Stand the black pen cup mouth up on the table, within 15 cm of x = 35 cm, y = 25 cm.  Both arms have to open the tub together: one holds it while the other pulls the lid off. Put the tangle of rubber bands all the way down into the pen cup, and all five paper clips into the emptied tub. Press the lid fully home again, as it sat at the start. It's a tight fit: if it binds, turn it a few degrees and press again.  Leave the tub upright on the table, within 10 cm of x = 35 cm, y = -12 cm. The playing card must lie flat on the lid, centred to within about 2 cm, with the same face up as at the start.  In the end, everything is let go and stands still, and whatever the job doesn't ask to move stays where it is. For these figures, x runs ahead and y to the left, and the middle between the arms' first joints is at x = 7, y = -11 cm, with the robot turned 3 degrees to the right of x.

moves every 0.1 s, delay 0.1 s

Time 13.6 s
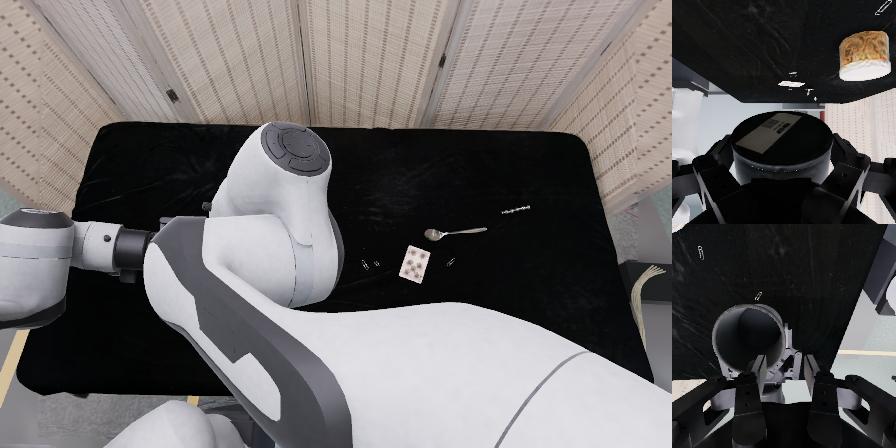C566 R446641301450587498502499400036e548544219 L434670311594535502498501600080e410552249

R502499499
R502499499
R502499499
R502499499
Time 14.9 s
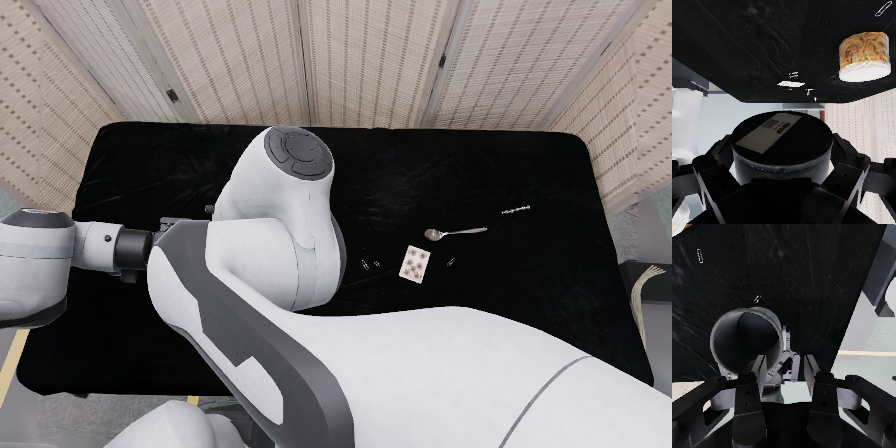C566 R447643301451587499501499400036e548544219 L434671311594534502498501600080e410552249

R488527504
R485527505
R484524506
R484523506
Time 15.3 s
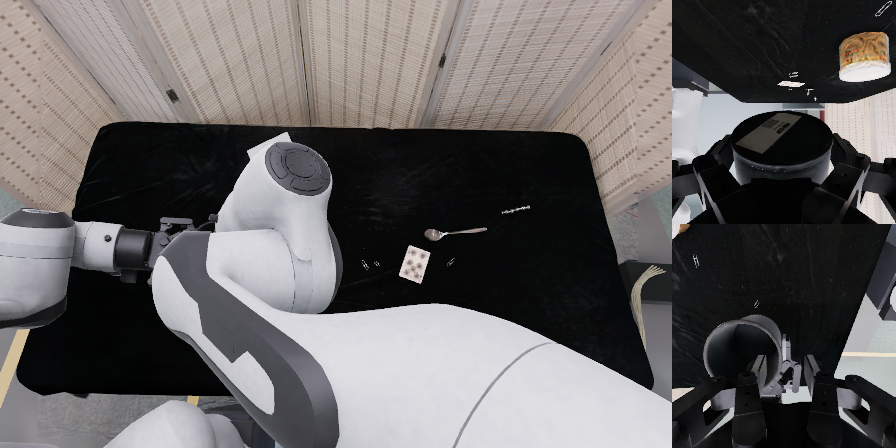C566 R446648300451587499500499400036e546544221 L434671311594534502498501600080e410552249

R484521505
R484518505
R484517505501498502500
R485514506501498502500
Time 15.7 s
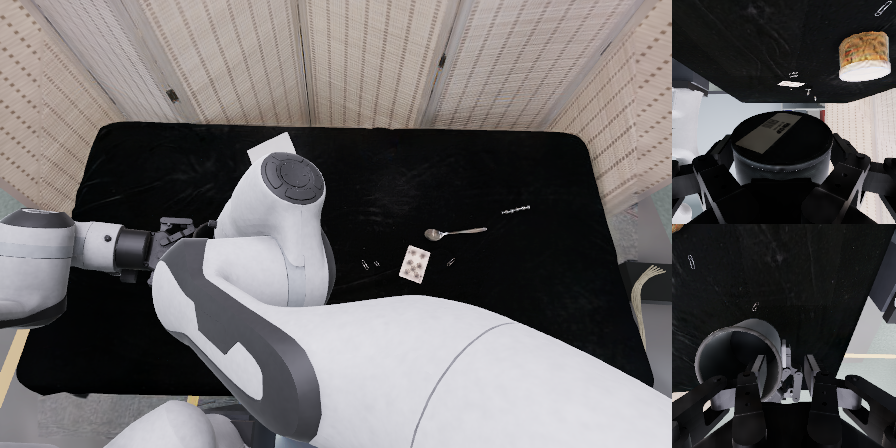C566 R445652300451587499500499400036e544545224 L434671311594534502498500600080e410552249

R485514506501497501500
R485515506501497501500
R486514506501497501500
R486512506501497501500
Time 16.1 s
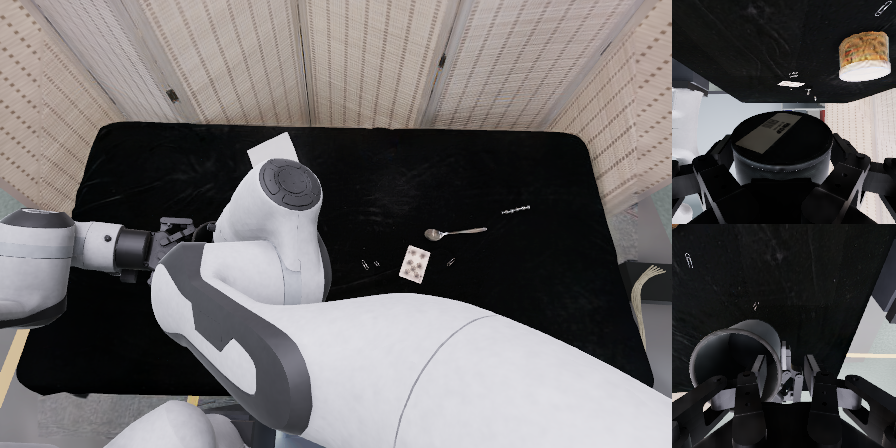C566 R444654300451587500500500400036e543545225 L434671311594534502498500600080e410552249

R487510506500497501500
R488508506500497501500
R488507507500497502500
R488506507501497502464
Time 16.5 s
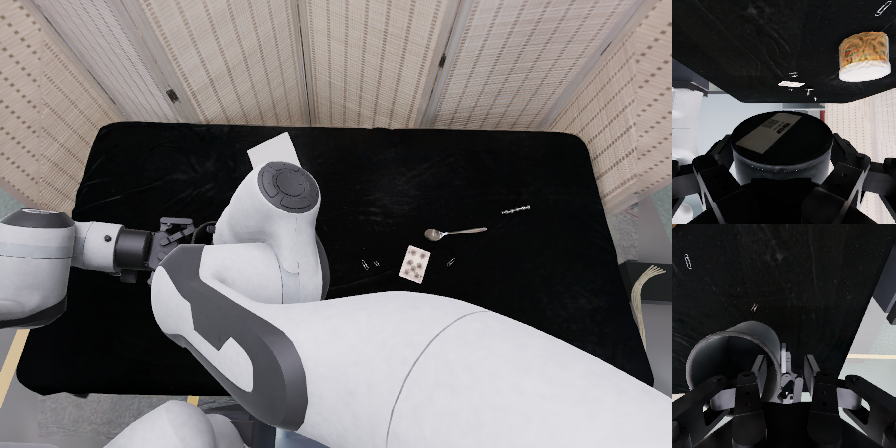C566 R443655300451587500500500400036e543545226 L434671311594534502498500600080e410552249

R489506506500498501464
R492506504500499501465
R495504502500499500479
R498502500500500500493
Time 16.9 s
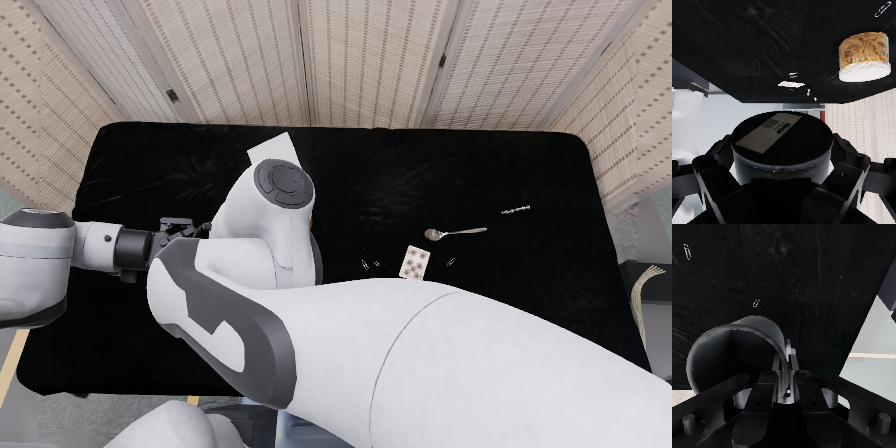C566 R441656302450587499502500400006e541546229 L433671312594535502498501600080e410552249

R499500499499500500494 L502498499
R499499499499501500494 L502497499
L502496499
L502496499
L502496499
L502496499
L502496499
R499498499 L502496499
R499498499 L502496499
R499498499 L502497499
R500498499 L502497499
R500498499 L503497499
R500498499 L503497499
R500498499 L502497499
R500498499 L502497499
R500498499 L502497499
R500498499 L502497499
R500499499 L503497499
R500499499 L503497498
L503497498
L503497498501500499514
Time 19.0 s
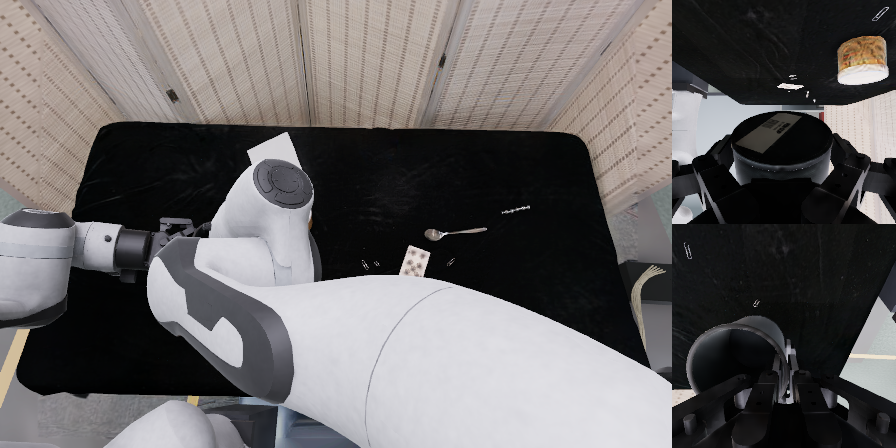C566 R441657302450587499503500400006e541546230 L433672312594535502498501600080e410552250

L503497498501500499505
L503497498501500499505
L502497499
R502499499 L498501501
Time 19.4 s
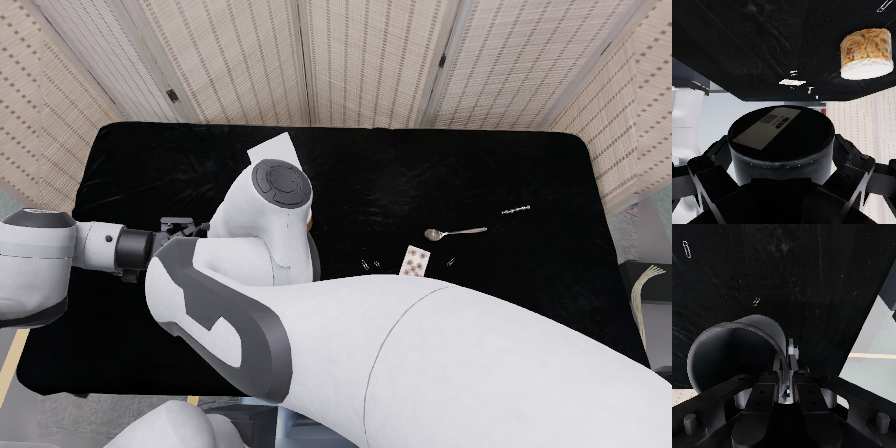C566 R440657302450586499502500400006e541546230 L435670311594533501499500600085e410552250

R503499500 L496502501
R503498500 L496502500
R503498500 L496502500
R503498500 L496502500
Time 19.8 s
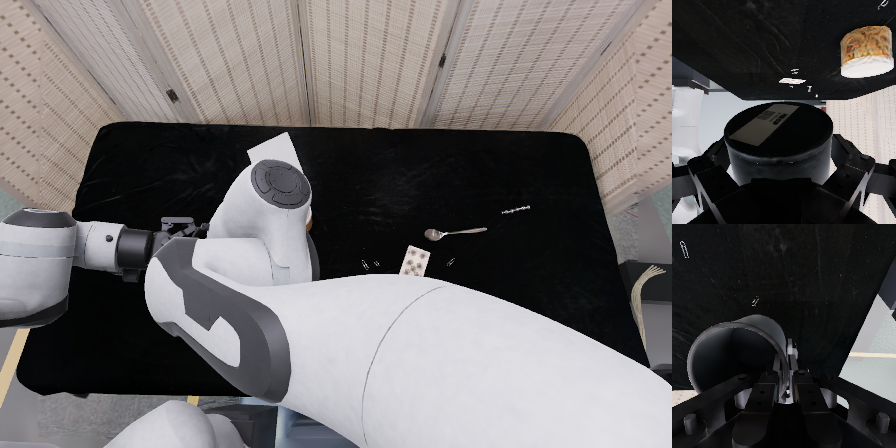C566 R440657302450586499502499400006e541546230 L435670311594533501499500600085e410552250

R503498500 L497502500
R503498500
R502498499
R502498499
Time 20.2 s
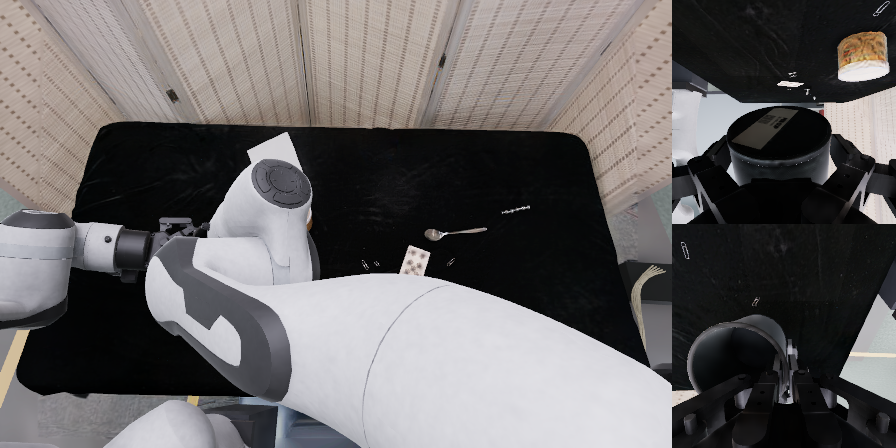C566 R440657302450586499501499400006e541546230 L434671311594534502498500600085e410552249

R505493499
R508488499 L501499499
R513478500
R518470500
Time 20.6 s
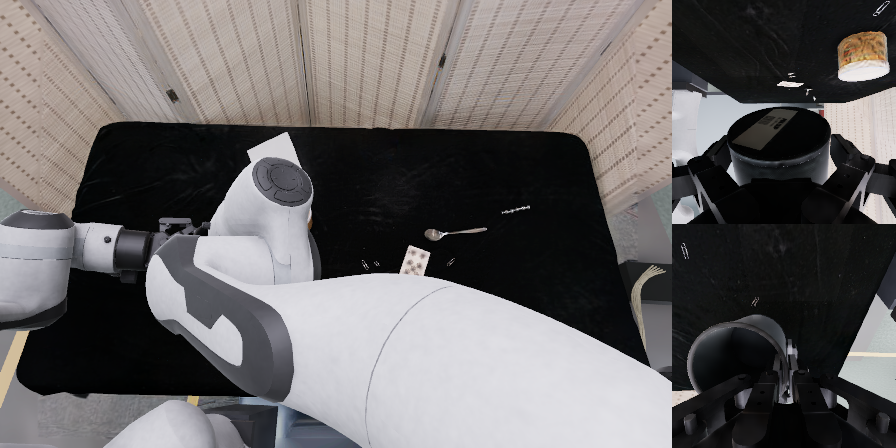C566 R441655302450586498502499400006e542546228 L434671311594535503497499600085e410552249

R519468500502497498494
R519471499504494496494
R513482499506488491494 L494497500
R507492499507483488494 L487495500
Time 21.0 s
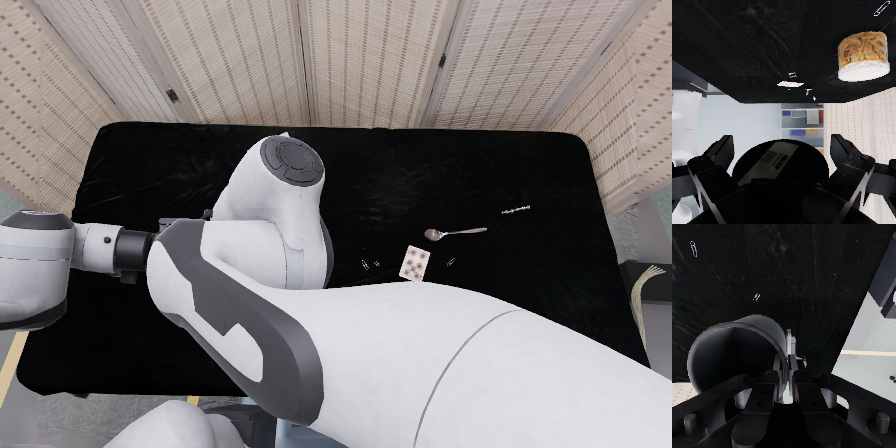C566 R445646302451587497507500400006e545545224 L434671311594535503497499600085e410552249

R500499500507480487494 L473490500
R495503502507478486494 L462485500
R494505504505484490494 L466486499
R491507505505484491494 L460489498502504499500
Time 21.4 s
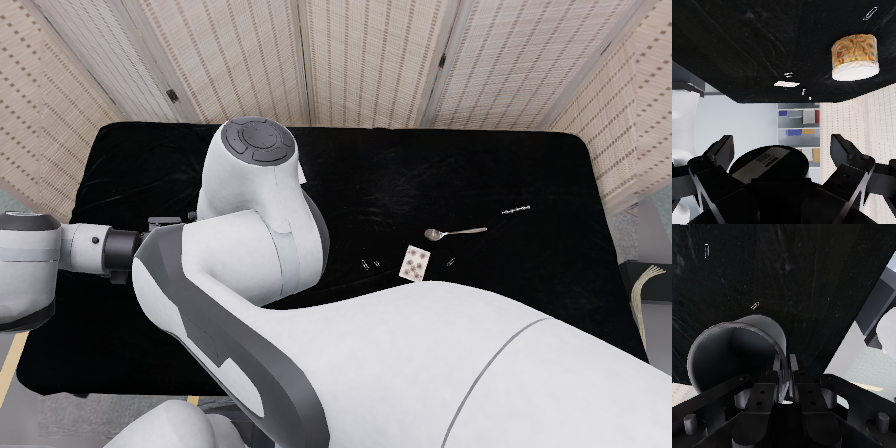C566 R446644300463593494526505404006e545545223 L427668312594535506495498600085e409551248

R490509506505483490494 L457491497504506499500
R490509505505484491494 L460494497505507499500
R489508505504483491494 L455498498509508499500
R489508505505483491494 L451503498512509499500
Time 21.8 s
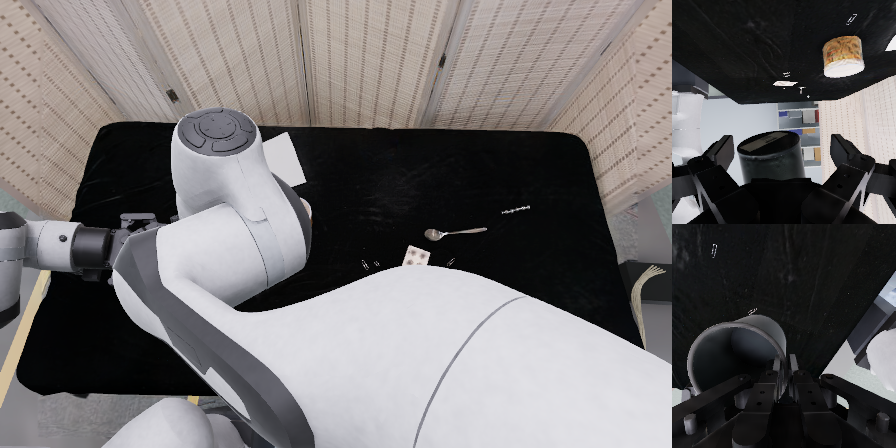C566 R445645300472596494538505408006e543545226 L416664311593536506497492600085e407552246

R489508506505481491494 L448507498513510498500
R487508505505481491494 L445508498514510498500
R486508504505481491494 L443509498515511498500
R485509503505481491494 L443509498515511498500
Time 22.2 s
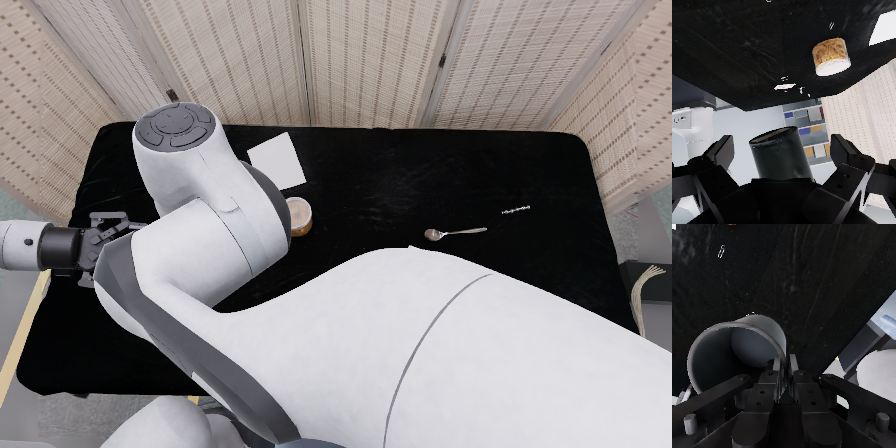C566 R444645300482598494552505415006e541546230 L402663311593536506502477597085e401555247

R480514500504483492494 L443509498516511498500
R475519498503484494494 L443508499516511498500
R472523496503486495494 L443508498516511498500
R468528494502488495494 L443509498515511498500
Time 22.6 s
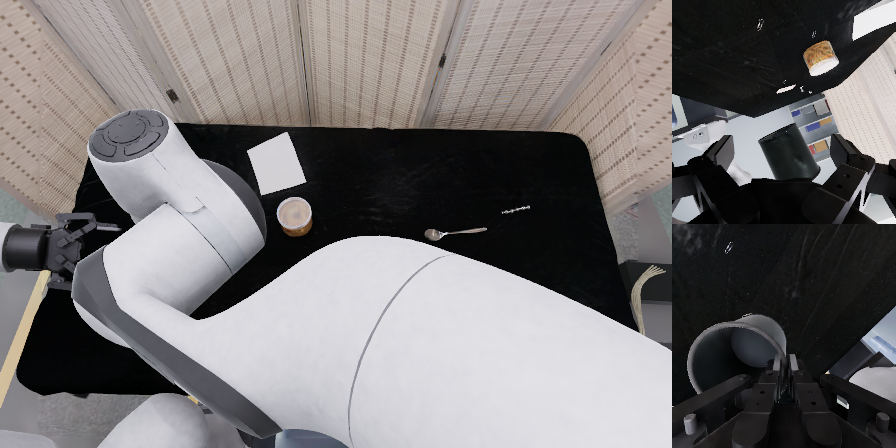C566 R439648299489599496563504422006e537548234 L387663310593536507509461592085e393559249

R465531492502490496494 L442509497515511498500
R461533491502492497494 L442509497515511498500
R458535490502493497494 L449510497513511499500
R455536490503493498494 L456510497511510499500
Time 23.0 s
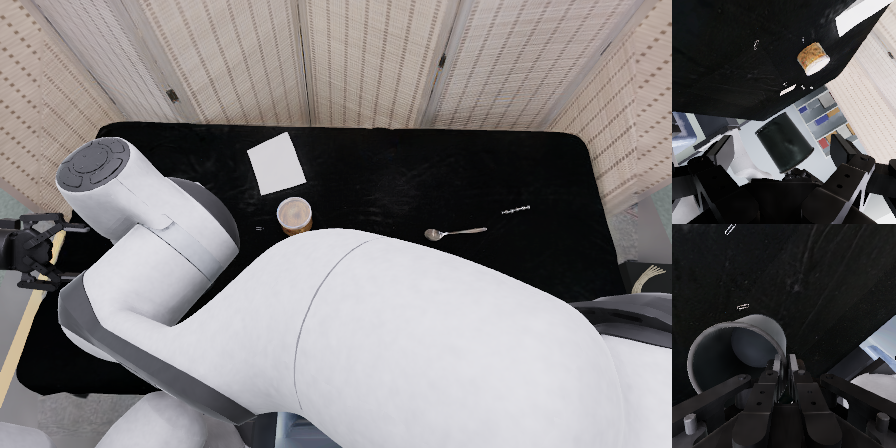C566 R432656295494600496569501428006e532551239 L373663310593535507514447583085e386565251

R456534491503494499494 L465510498508509499500
R455534491503494499494 L476509498522513499500
R455535491503494499494 L485508497536518500500
R457532492503495499494 L491508496541520500500
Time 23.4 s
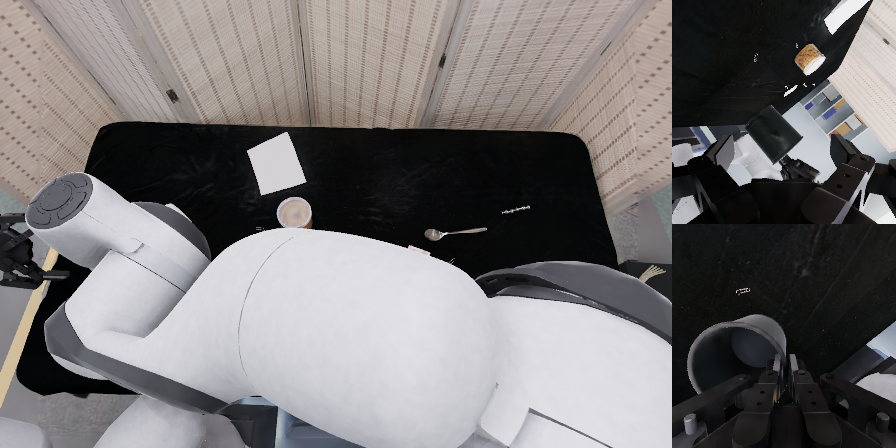C566 R423664291498600497573500431006e524556245 L366664311593535506521431569085e381569252

R456534491503495499494 L494507496546522500500
R455536491503495499494 L494506497550523501500
R459534493503495500494 L494506497546521501500
R464537495502495500494 L493507498550523502500
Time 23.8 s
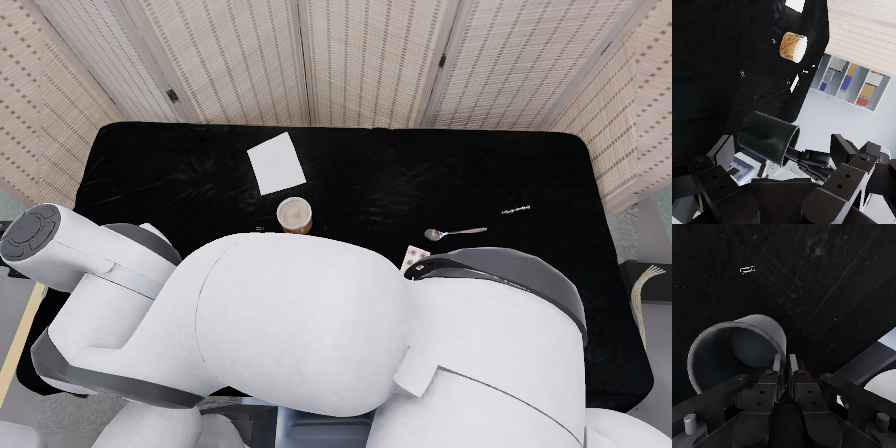C566 R413672286500600498575499434006e517562249 L366664310594534505532408523085e379570250

R474528499502497500494e477523511 L493508498536517501500e488511499
R481519503502498501494e484517508 L493509499522512501500e491511505
R482520504503498501494 L493510499525513501500
R485514504503498501494e489512505 L493510499519511501500e492511507
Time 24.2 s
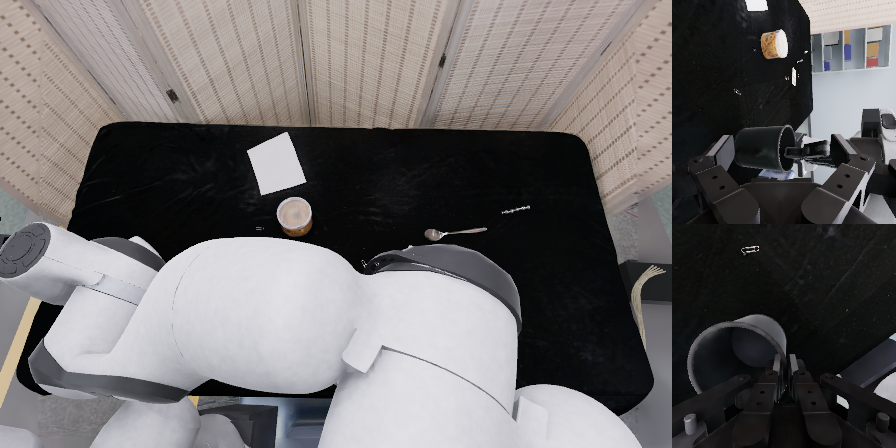C566 R409678285501600497577497436006e512567252 L366663310594534505534407487085e379570249

R484516502503498501494 L493510499521511501500
R485514501503498501494e489511504 L493510499513508500500e494511509
R487512502503498502494e491510504 L493510499508507500500e495511512
R488516502503498502494 L493509499518510501500
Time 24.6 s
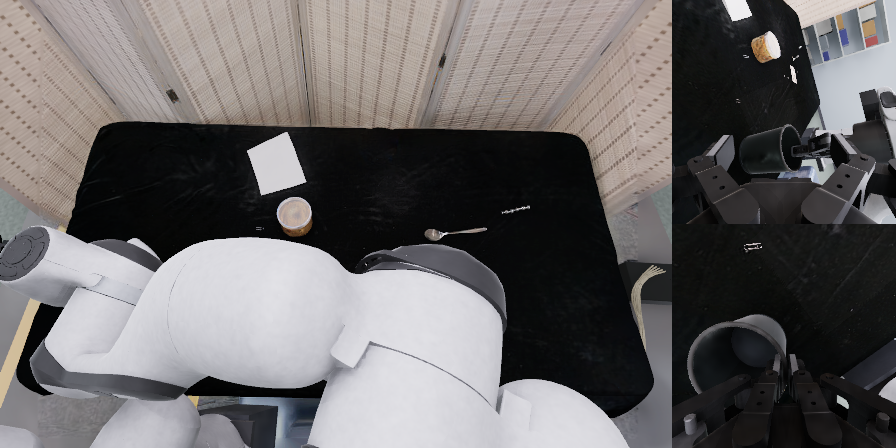C566 R408681285502600497577497436006e510568252 L365664309594535505534411469085e379570249

R489514503503499502494e492510504 L495508501516509500500e495511511
R489513503503499502494e492509504 L495507501512508499500e496511512
R489516503503499502494 L495506501517509499500
R489514503503498502494e492509504 L495506502514508499500e496511511
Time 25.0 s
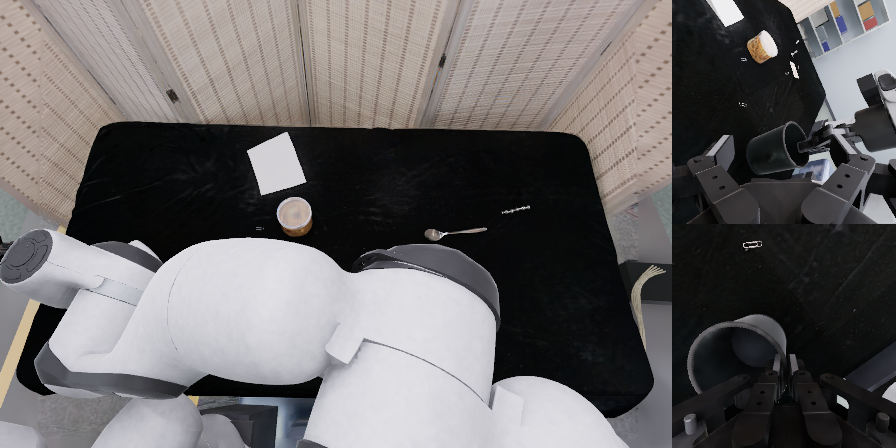C566 R408682285502600497577497436006e510569253 L365664309593536504533418453085e380570251

R489517502503498502494 L495505503520510499500
R489515502503498502494e492510504 L496505502514507498500e496511510
R489516502503499502494 L496505502517508498500
R490513502502499502494e493509503 L496505502511506498500e496511511
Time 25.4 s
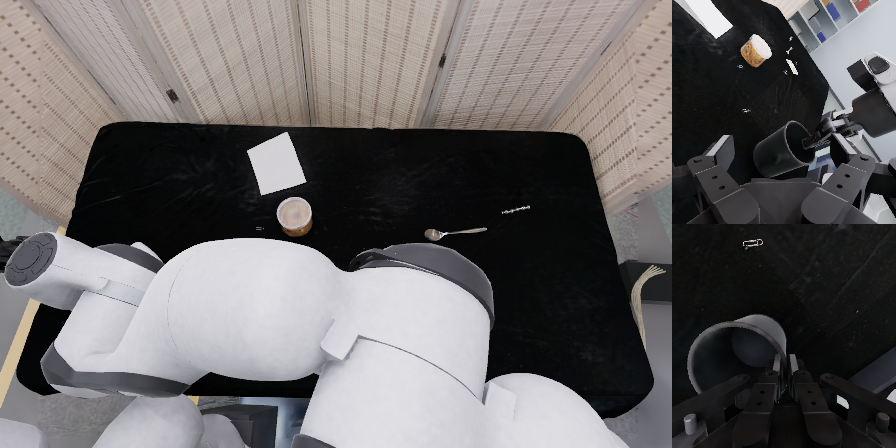C566 R408685285502600498577497436006e509570253 L365664309593536504530428438085e380570252

R490514502502499502494 L496506502520510499500
R490512502503498502494e493508503 L496506502515508499500e496511510
R489510502503498502494e493508502 L496505502511506499500e497511512
R489512501503498502494 L495505502517508499500
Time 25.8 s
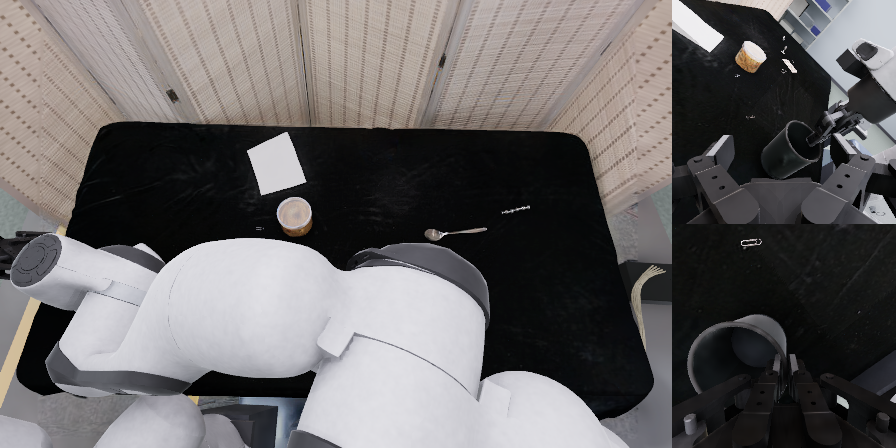C566 R408686285502600498577497436006e509571254 L365664309593536504526438426085e381570253

R489511501502499502494e493508502 L496505502514508499500e496511512
R489513502502499502494 L496505502522511499500
R489512502502499502494e493509503 L496505502516509499500e496511510
R489513502502499503494 L496505502518509499500
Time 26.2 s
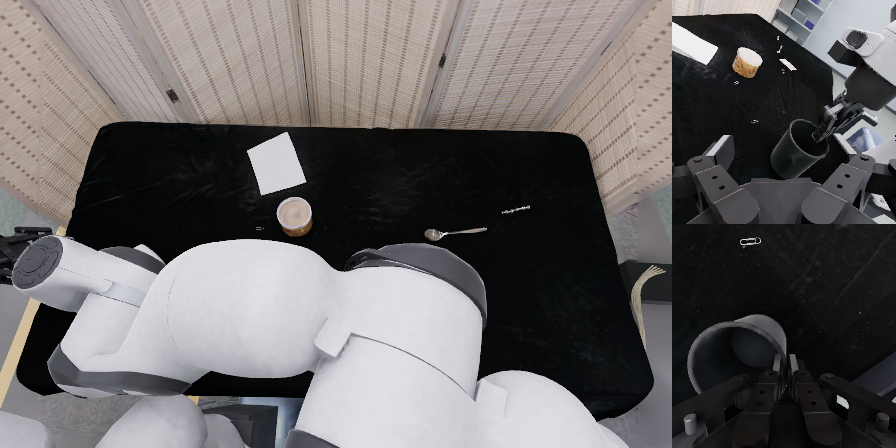C566 R408687285502600498577497436006e508571254 L365664309593536503521454414085e381570254

R489511502502499503494e494508503 L496505502512507498500e496511511
R489510502503498503494e494507503 L496505502507505498500e497511513
R490510501503498502494 L496505502525512499500
R490510501503498502494e494507502 L496506502523511499500e496511511
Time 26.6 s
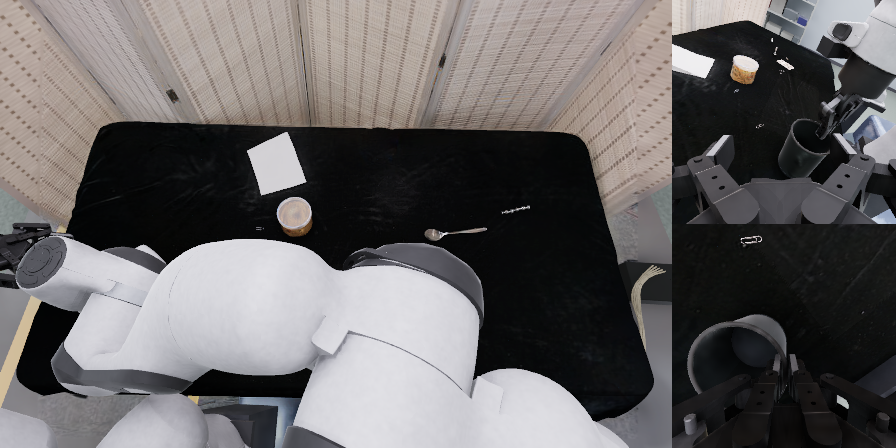C566 R408688285502600498577497436006e508572254 L365664309593536504516467407085e382570254

R490511501502499502494 L496506502539517500500
R490511501502499502494 L496506502529513499500
R490510501502499502494 L496506502519510499500
R490509502502499502494 L496506502508505498500
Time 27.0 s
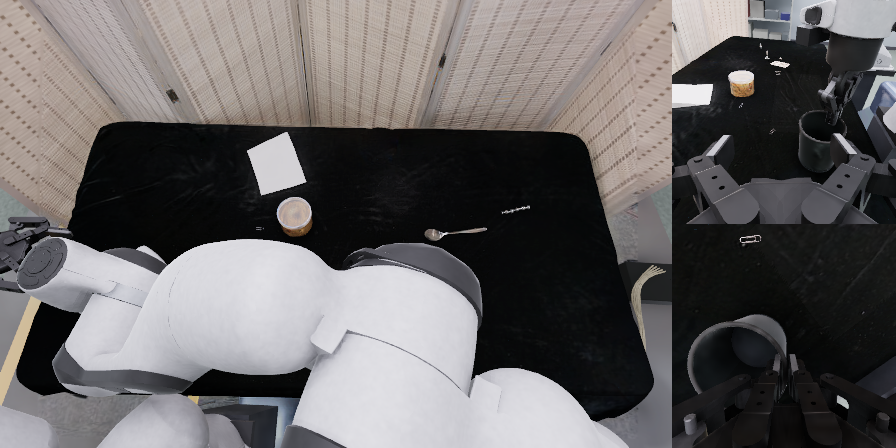C566 R408689285502600498577497436006e507572254 L365664309593536504505497400085e382570255

R490508502503499502494 L496506502503503498500
R491507501502499502494 L496506502502503498500
R493506500 L496506502501503498500
R496503500 L496506501
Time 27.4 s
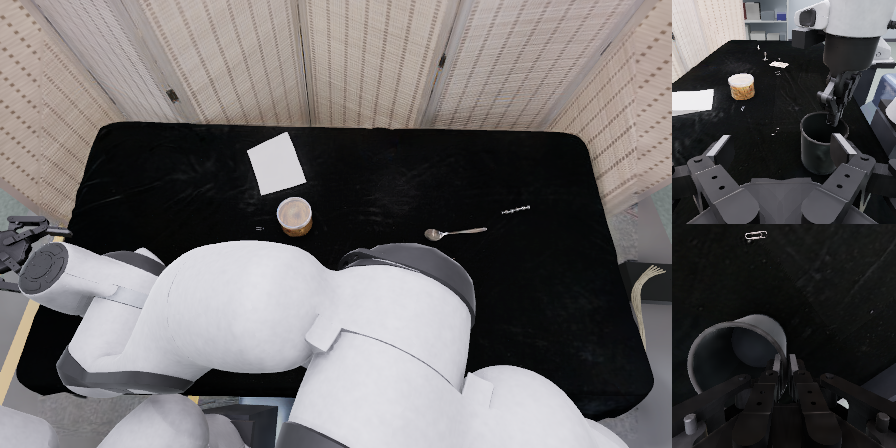C566 R405691285500600499578499437006e507573255 L365664309593535503503500400085e382571255

L496506501
L498504500
R502500501 L499502499
R502500501
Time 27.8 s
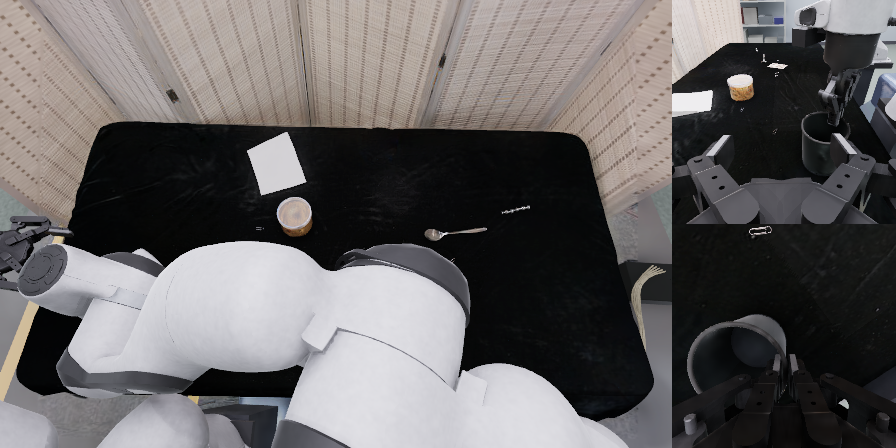C566 R405691285500600500578500437006e506574255 L364666310594533502502500400085e380573257

L500497498
L500497497
L500497497
L501498497
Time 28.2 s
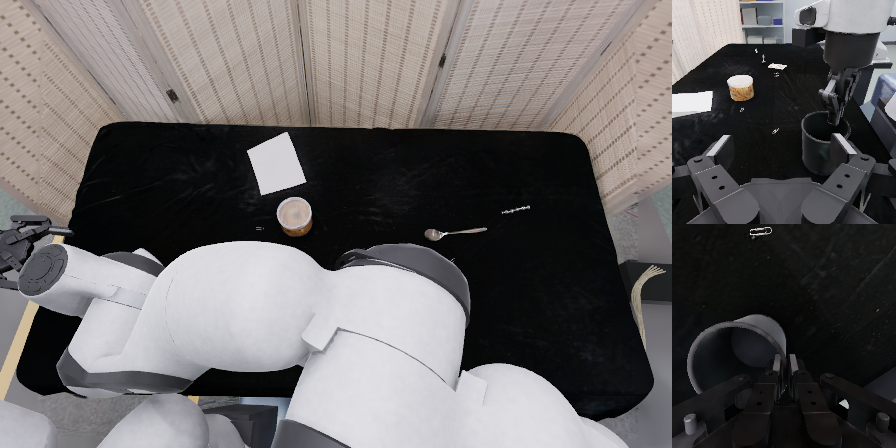C566 R405691285500600500578500437006e506574255 L364666310594534502502501400085e380574257

L501498497
L501498498
L501498498
L502498499
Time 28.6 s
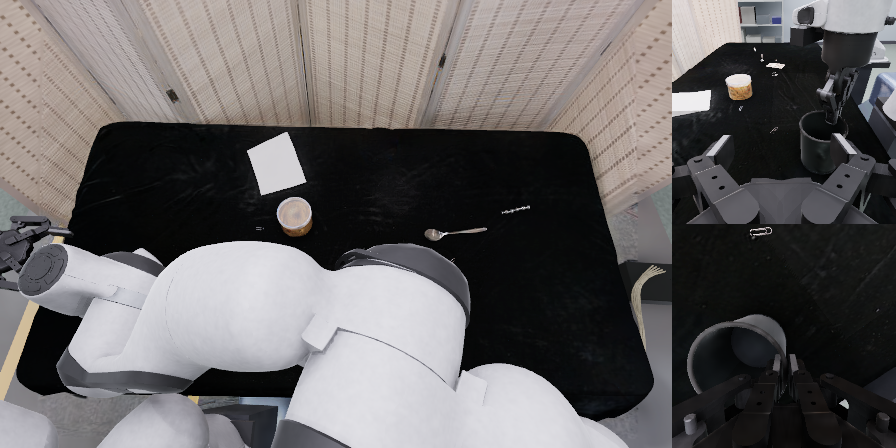C566 R405691285500600500578500437006e506574255 L364666310594534501501500400085e380574257

L502499499
L502500499
L503500499
L503501499
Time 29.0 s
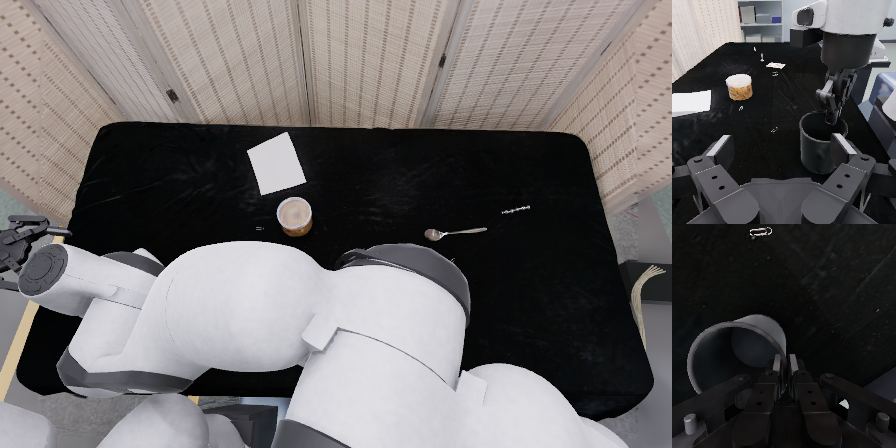C566 R405691285500600500578500437006e506574255 L364666310594534501501501400085e380573256

hold
hold
hold
hold
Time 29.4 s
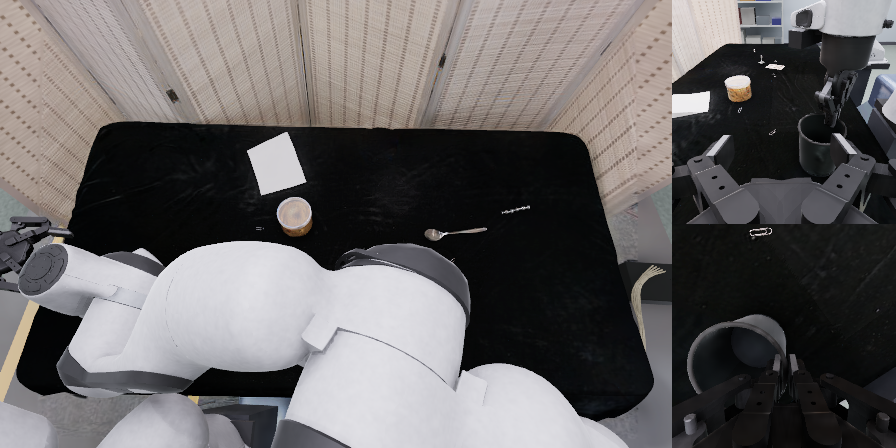C566 R405691285500600500578500437006e506574255 L364665309594534501501500400085e380573256

L499501502
L499501501
hold
hold
hold
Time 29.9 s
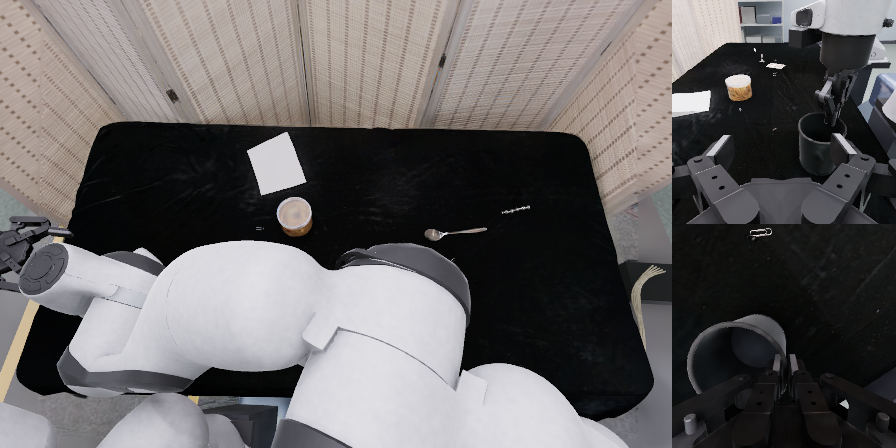C566 R405691286500600500578500437006e506574255 L364666309594534501501500400085e380573256

R501500499500499500524
R501500498500499500524
R501500499500499500524
R500499499500499500515
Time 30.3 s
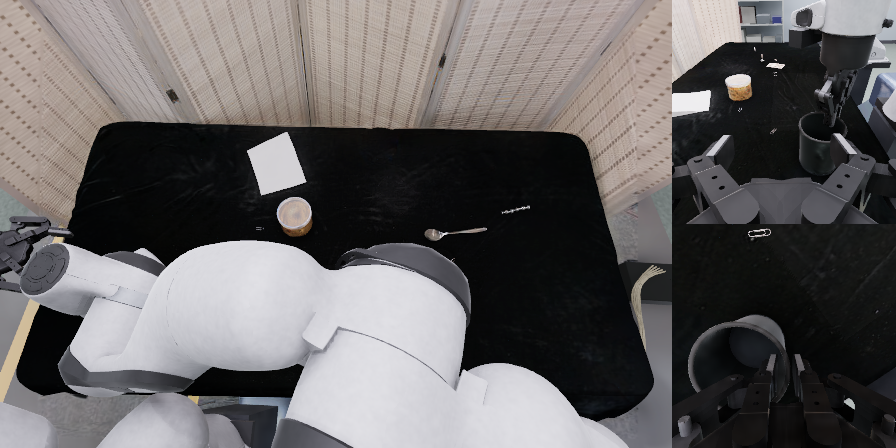C566 R406692285501600500578499437027e506574255 L364666309594534501501500400085e380573256

R498490500
R497482500
R499471502500500501500
R502461504500501500500
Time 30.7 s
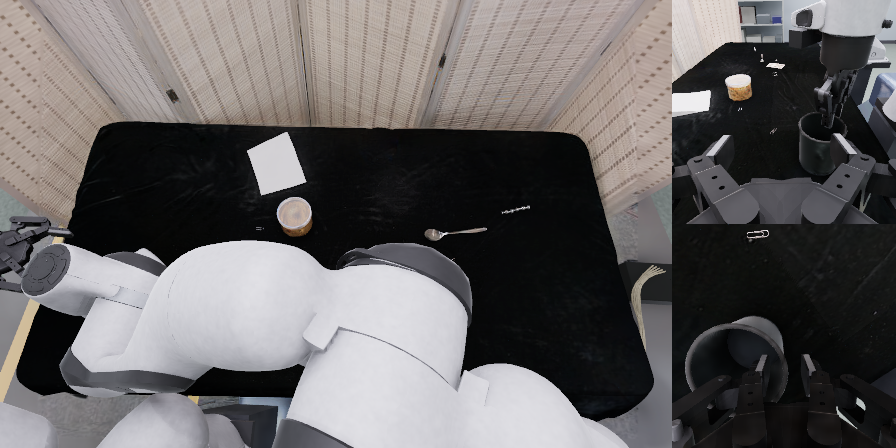C566 R405690286500600500578500437030e507573255 L364666309594534501501500400085e380573256

R513464514500505500540
R522470522499509500540
R523481520498510500540
R528491521497512500540 L507501504500498500500
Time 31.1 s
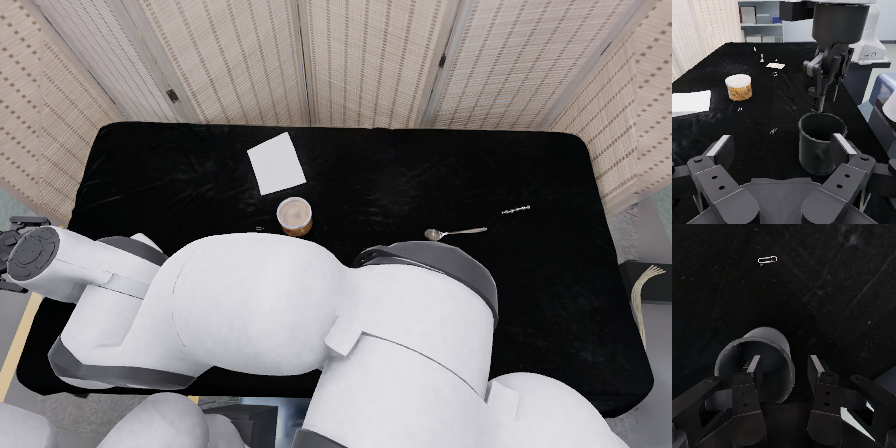C566 R409682293500600503575502434053e511569254 L364666309594534501501500400085e381573256

R530497521496514500532 L514502507
R532498523497515500520 L521502509500496500500
R523497515497512501509 L519501509500497500500
R522496516498513502500 L527501512500495500500
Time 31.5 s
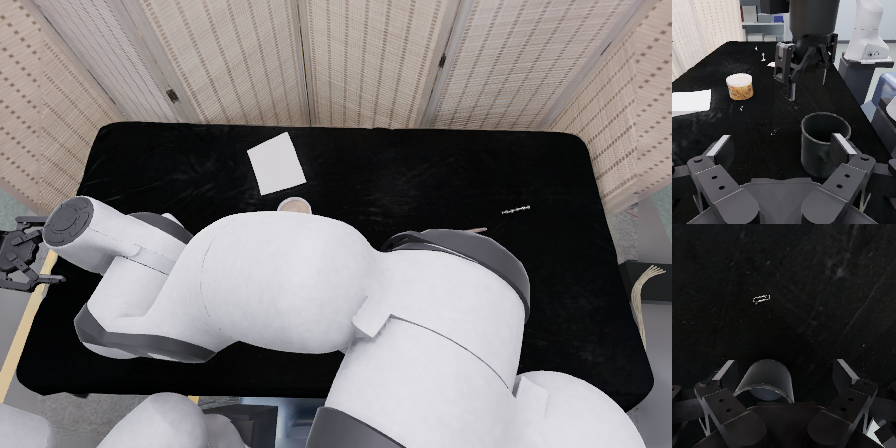C566 R419683302502600502567500426085e515567256 L368667310594535503503500400085e382571256

R522495518498514503500 L535502516500494500500
R525496522498515503500 L543503520500493500500
R520495518498512502500 L538502516500494500500
R521496520498513502500 L540502515500494500500
